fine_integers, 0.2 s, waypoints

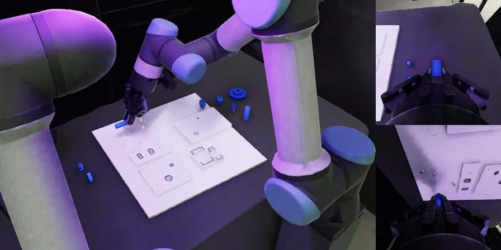R 542 -16 85, 12 40 -91, -98 20 -4, 13. L 526 267 73, -47 6 -88, 14 99 0, 26. Camera -272 427 835, 59 -48 -65, -63 -77 0
54152,-1620,8455,-17637,21316,3328,1318,52580,26689,7304,-1822,-26467,-428,2643

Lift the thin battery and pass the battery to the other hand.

55018,1323,8828,-15894,22033,3948,0,52573,26692,7297,-1830,-26475,-412,2669
